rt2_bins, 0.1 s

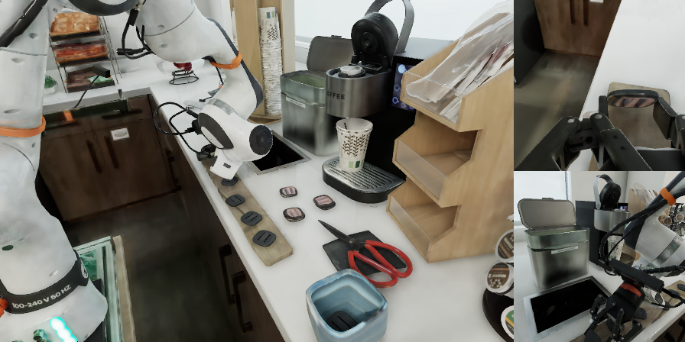R 418 373 39, -16 89 -42, 98 18 0, 45. Camera 206 -551 478, 32 81 -49, 91 -42 -9

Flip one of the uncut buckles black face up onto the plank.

0 128 128 128 128 128 128 244
